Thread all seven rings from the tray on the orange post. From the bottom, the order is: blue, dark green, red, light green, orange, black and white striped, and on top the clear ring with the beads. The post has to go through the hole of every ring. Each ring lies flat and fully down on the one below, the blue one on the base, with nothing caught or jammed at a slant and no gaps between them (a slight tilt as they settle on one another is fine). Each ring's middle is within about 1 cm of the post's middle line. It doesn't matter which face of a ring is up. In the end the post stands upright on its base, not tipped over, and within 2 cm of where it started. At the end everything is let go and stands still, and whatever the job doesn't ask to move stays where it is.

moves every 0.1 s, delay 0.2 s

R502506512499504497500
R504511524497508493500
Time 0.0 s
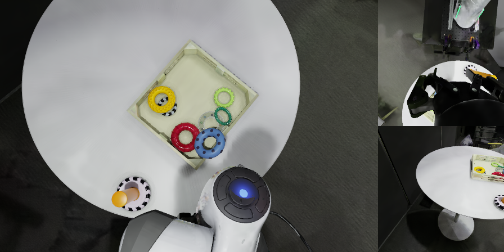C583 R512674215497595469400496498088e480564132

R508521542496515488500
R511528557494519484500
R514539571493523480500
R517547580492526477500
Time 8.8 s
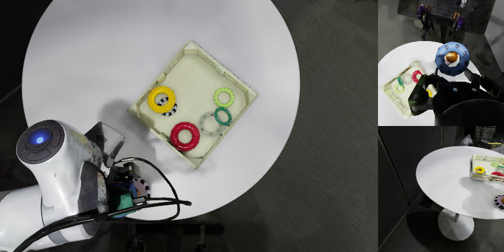C583 R455690237509597476402503478082e471567150

R500496490
R500497490
R501498491
R501498493
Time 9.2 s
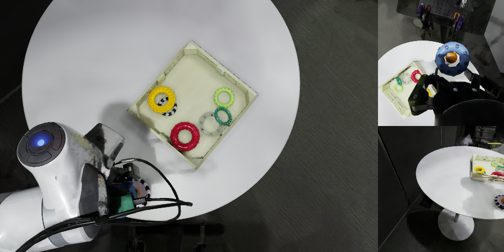C583 R455690236508597477402503478082e471567148

R500499496
hold
hold
R500501502
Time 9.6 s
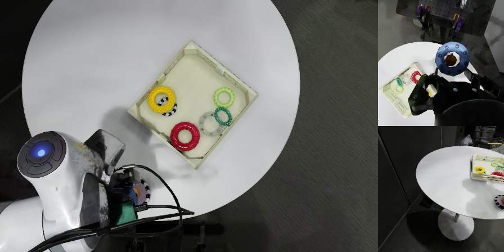C583 R455689234507597478402502478082e471566146

R500501502
R500501502
R500501502
R499501502
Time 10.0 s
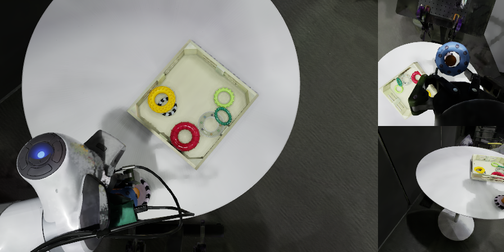C583 R455689234507597478402502478082e471566145

R499501502
R499501502
R500501502
R499505504501500500490
R498509506502500501490
R499513505
R500516502
R501517499
R501517498
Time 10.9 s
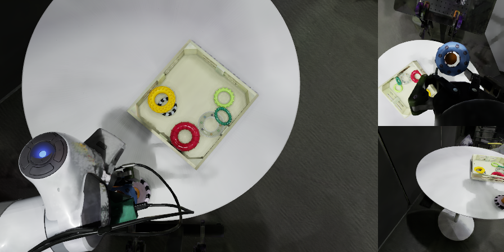C583 R455692236507598480402502478082e471567148

R501517498
R501518498
R502524497
R502531497
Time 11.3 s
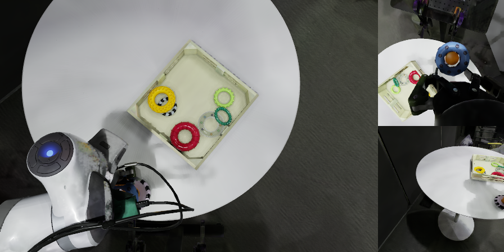C583 R455697236506598480402502478082e471568151

R503540497499500500490
R503546497
R503549497
R503547498498500499490
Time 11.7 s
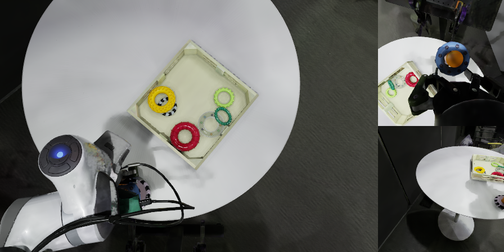C583 R455708236506598479402501478082e470570157

R503536498
R503530499
R503524501
R503520502
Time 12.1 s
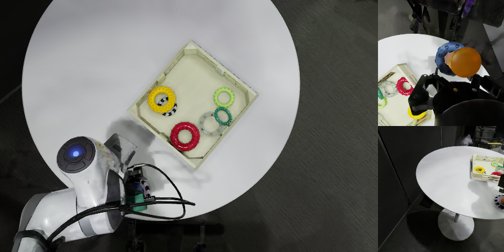C583 R455720235505597477402501479081e469573165

R503517502
R503514502
R503511502
R503510502
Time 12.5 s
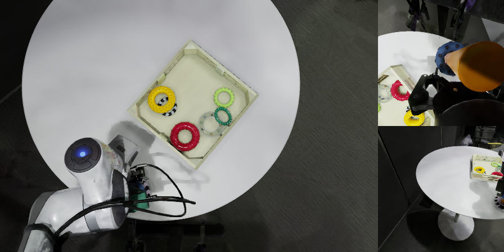C583 R455726234505597477402500479081e468576169

R502510502
R502510502
R503510502
R503507502
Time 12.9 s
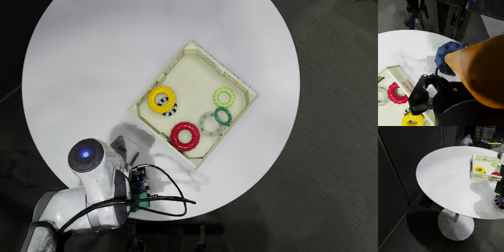C583 R456728234505597477402500479081e468577171

R502505502
R502502502
R502500502
R502500502
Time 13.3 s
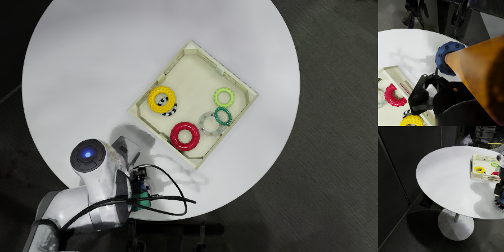C583 R456730234505597477402500479081e468578172

R502500502
R502500502
hold
hold
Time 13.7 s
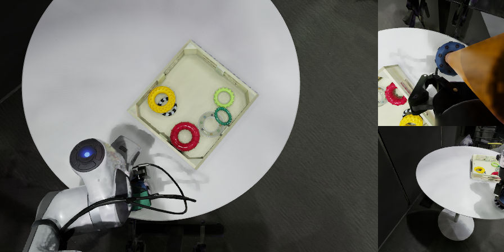C583 R456730235506597478403501478081e468578172

hold
hold
hold
hold
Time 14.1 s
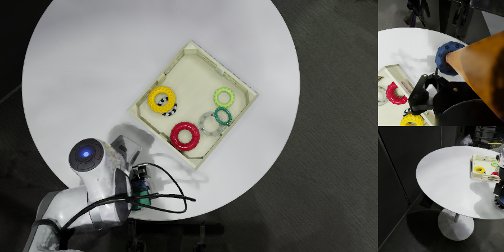C583 R456730235507597478402502478081e468578172

R500499499500500500514
R500499499500500500507
R497494509500500500507
R495488518
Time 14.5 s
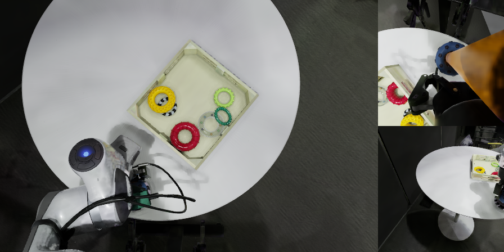C583 R456730235507597478402502478086e468578172

R498479532500498500500
R501473542498496501500
R523473546497483505500
R544476547495470509500
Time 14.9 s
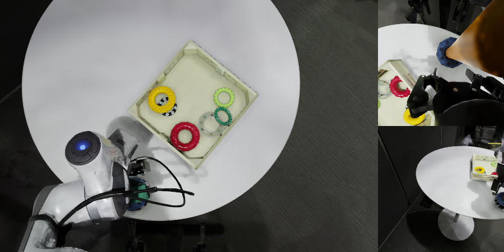C583 R455725243507598480402502478088e469578173

R565483544495460512500
R575489543494456514500
R576494541495453515500
R572497542495452516500
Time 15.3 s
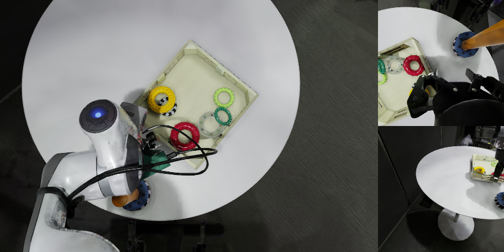C583 R471717257505598480415494448088e474580176

R568502543496451517500
R566505545496451517500
R564509546497451517500
R564512546498452518500
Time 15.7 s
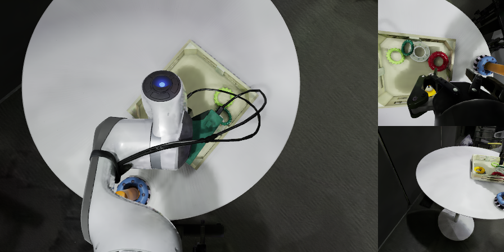C583 R499716270502598478455482412088e486588184

R557515543498457517500
R551516540499461516500
R539516535499468514500
R530514530500473512500
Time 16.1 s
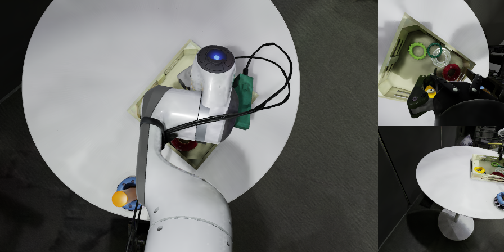C583 R518719280499597477497477403088e495599192

R515509522500481510500
R505505514500488507500
R498501508500493506500
R496499505500495505500
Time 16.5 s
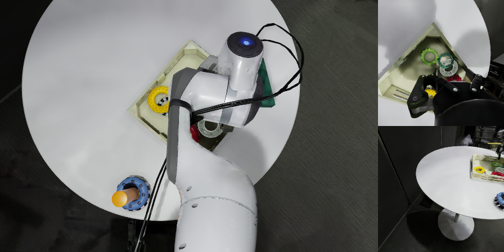C583 R525722286497597476514477404088e500607196

R496498503499496505500
R497498501499497504500
R498500501500498504500
R499501501500499503500
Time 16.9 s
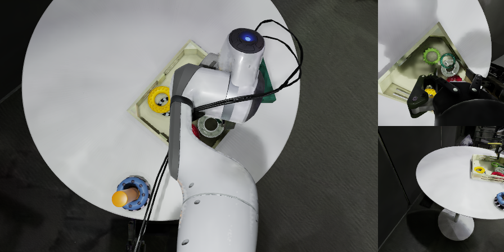C583 R524722287496597476517477404088e501609196

R499501500
R498501500
R497500500
R497500500
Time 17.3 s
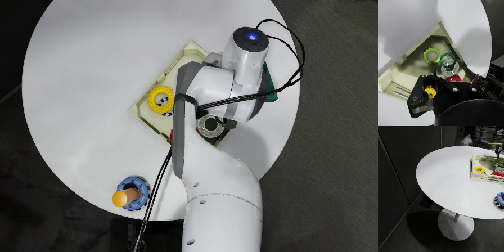C583 R525722287495597476519477404088e502610197

R498499500
hold
hold
hold
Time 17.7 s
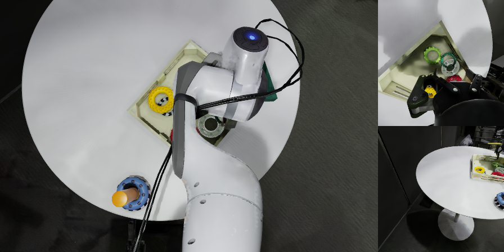C583 R524722287494597476519477404088e502610197

hold
hold
hold
R500508499498502498481
R500516498497504497481
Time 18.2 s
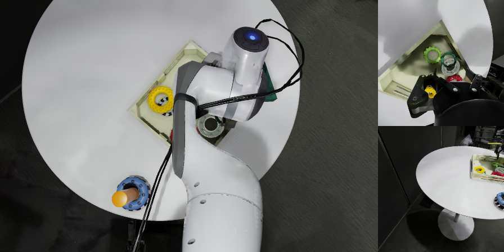C583 R524722287494597476519477404088e502610197

R501517499497504497483
R501520500497505496492
R502519501497505495500
R502517501497505495500
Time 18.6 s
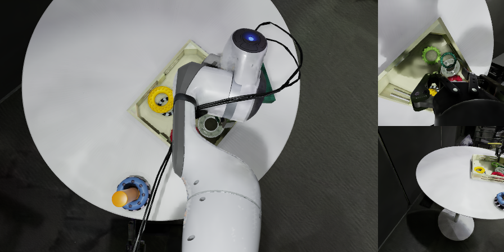C583 R523726286494596473516475405069e502612198

R502515502497504495500
R503510502498503496500
R503509502499502496500
R504509501499502496500
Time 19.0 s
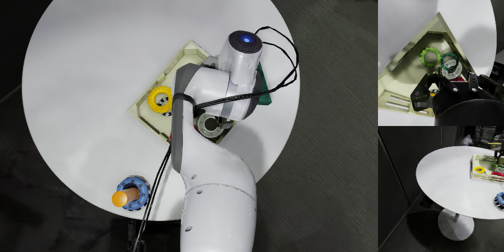C583 R523730286494596471514472405069e501615199

R504510501499502496500
R503511501499502496500
R503509502500502496500
R504507502500501496500
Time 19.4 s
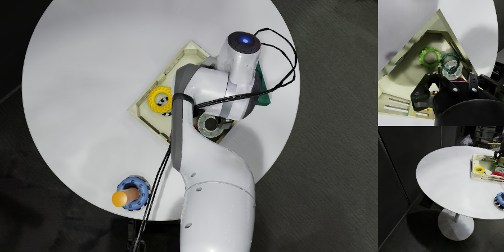C583 R523732285494595471513472405069e501616200

R504505503500501496500
R505504503500501496500
R505504503500501496500
R504504503500501496500
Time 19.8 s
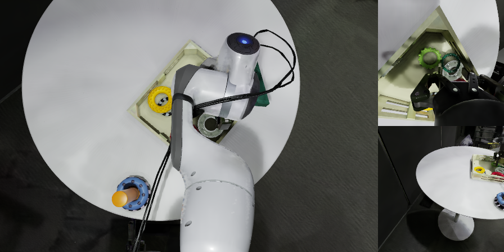C583 R523732285494595470513471405069e501617200

R504504503500501497500
R503503502
R502502502
R502501501
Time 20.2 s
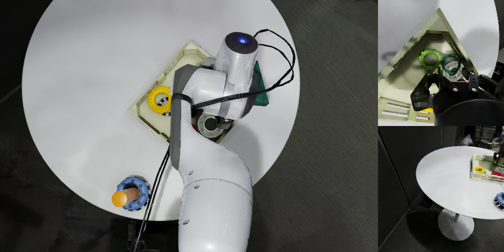C583 R523733286496595470511471405069e501618200

hold
hold
hold
hold
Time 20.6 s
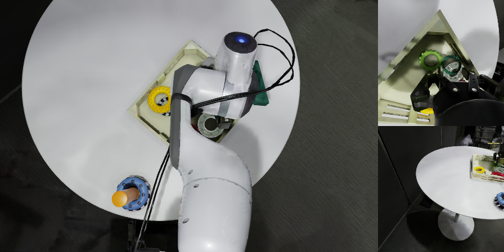C583 R524733286497595470511471405069e501618201

R500500500501500500460
R500500500501500500460
R500499500501500500460
R499499499500500500460
R499499499500500500460
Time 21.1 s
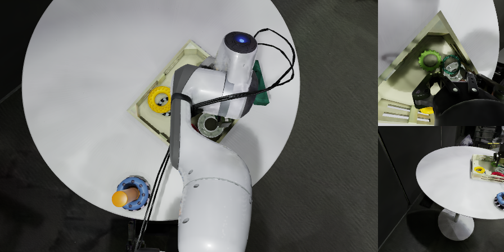C583 R524733286497596471511471405059e501618201

R499499499500500500460
R498488501
R497478503500501500490
R488461497499510497490
R479448490498519494490
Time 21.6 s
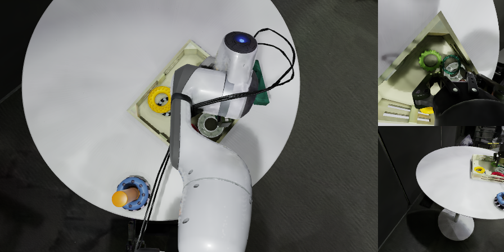C583 R524732287497596471509472404059e500616200

R463437473496529491490
R450432457495535490490
R443432442494540488490
R440433433494542487490
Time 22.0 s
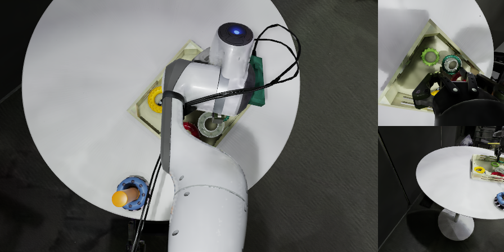C583 R517719287498596472485472405059e496607196

R440435426494543487490
R440438424494543487490
R441440423495543487490
R441443424496543486490
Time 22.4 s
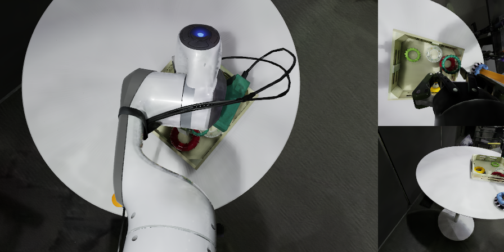C583 R497699271500595469438476425059e485587183

R438453423496544486490
R434463422496544485490
R435481424496541486490
R438495428497539487490
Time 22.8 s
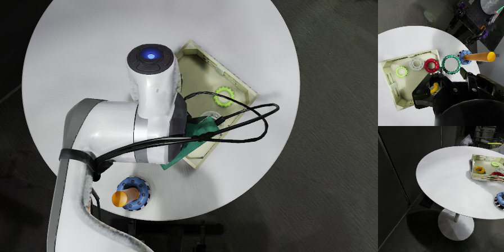C583 R481687256501594467412485456059e478576169

R447505438497533489490
R456510449499529490490
R468509463500522493490
R475506472500517495490
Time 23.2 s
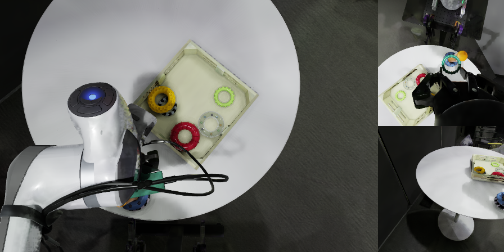C583 R463688238502593463401498490059e473570157

R485501482500511498490
R491497489501506499490
R494495493501504501490
R494494495
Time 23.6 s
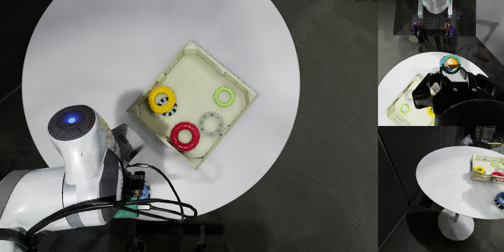C583 R459691232502593463400504503059e472569154

R494494495
R495495495
R496496496
R497497497
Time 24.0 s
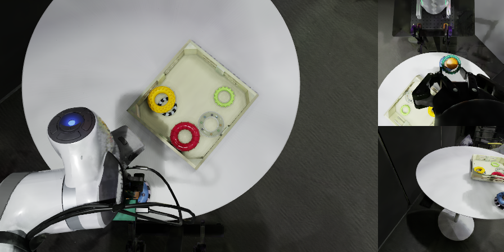C583 R458690232501593463400503504059e472568153

R498498498
hold
hold
hold
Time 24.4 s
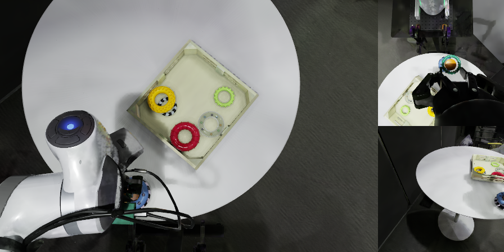C583 R457689231500593464400502505059e472568151

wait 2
R500505502
R499509502
R499514502
R499517503
R500520503
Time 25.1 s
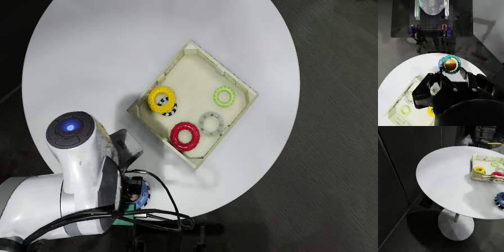C583 R457690231500593464400502505059e472568152

R500520503
R500525503
R501529503
R501537502
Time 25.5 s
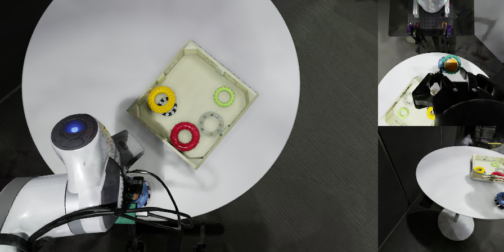C583 R457696231500593464400502505059e472569155

R501544502
R502549502
R502548502
R502538503
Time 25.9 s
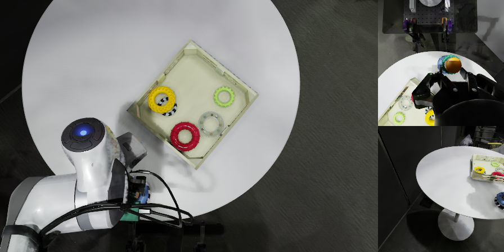C583 R457707230500593464400502506059e472571160

R503532503
R503527504
R503524504
R503522503
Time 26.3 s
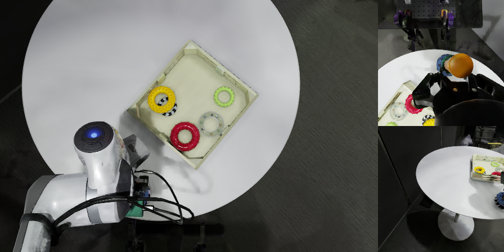C583 R457716230499593464400501506059e471574166

R504518503
R504516503
R504515503
R504515503
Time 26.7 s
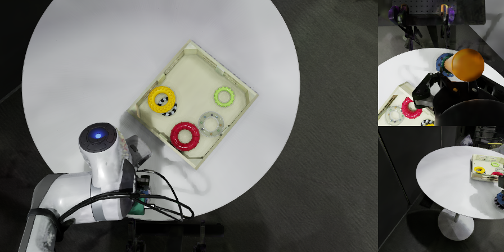C583 R457720230499593463400501506059e471575169

R504515503
R504515503
R504512503
R504509503
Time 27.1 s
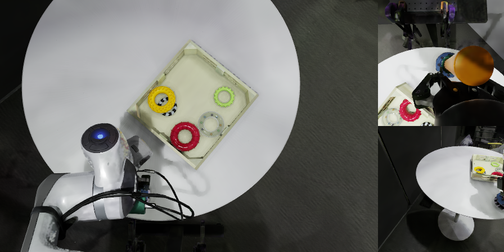C583 R457723230498593464400501506059e471576171

R504507503
R504505503
R504505503
R504503503
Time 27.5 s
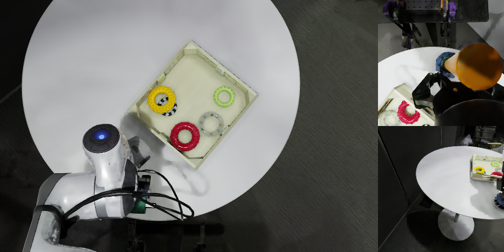C583 R457724230499593463400501506059e471577172

R503502503
R502501503
hold
hold
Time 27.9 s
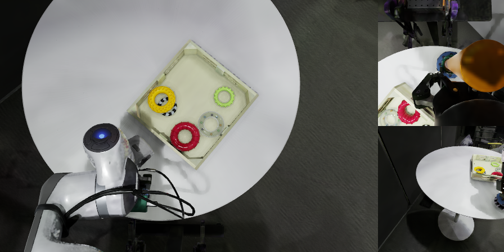C583 R458725231500593463400502505059e471578172

hold
hold
hold
hold
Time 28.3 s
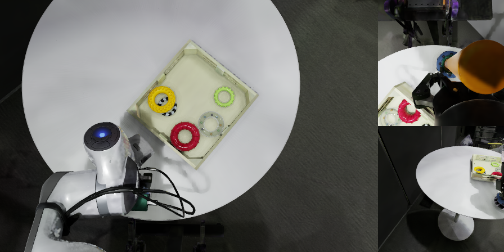C583 R458725231500593463400502505059e471578173

hold
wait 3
R500499499500500500529
R500499499500500500529
R500493509500500500529
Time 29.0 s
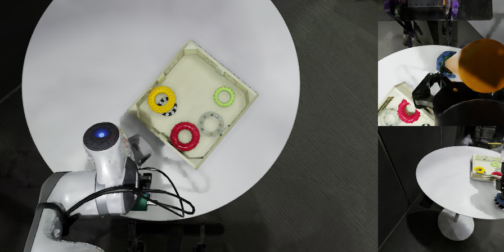C583 R458725231500593463400502505063e471578173

R501487519500500500522
R507478535500502500513
R513473546500503499505
R534477552503516497500
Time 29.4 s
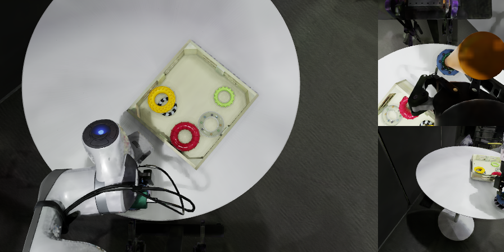C583 R458722236500594465400502505088e472578173

R552484554506527495500
R568497552508536495500
R575506550508541496500
R573518551509543498500
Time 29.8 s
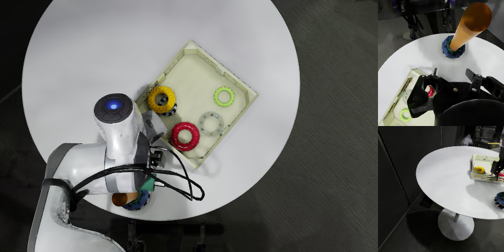C583 R475714253498596472405507531088e475580176

R568526552509544500500
R558532549508540501500
R550535545507536501500
R537532538506529502500
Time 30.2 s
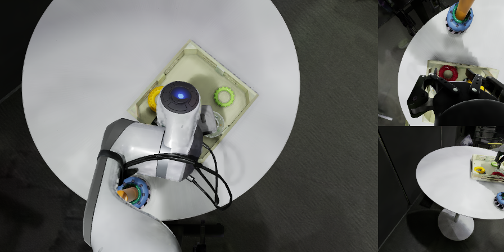C583 R495718265492598482424506564088e481584181

R528528532505524502500
R515520523504516502500
R506512516503509502500
R501507510502505502500
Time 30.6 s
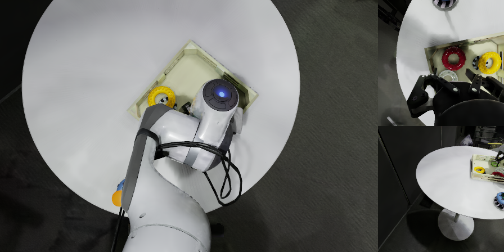C583 R507726274489599489443503582088e485591187

R499504507502504502500
R498503506502503502500
R498504505502503502500
R499504504
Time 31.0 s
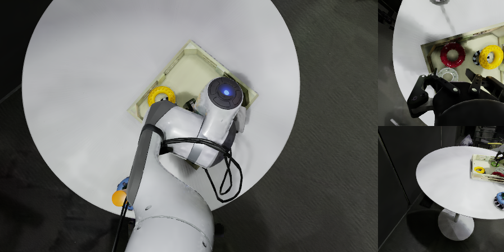C583 R507726275488599490444502583088e485592189

R499504502
R500502501
hold
hold
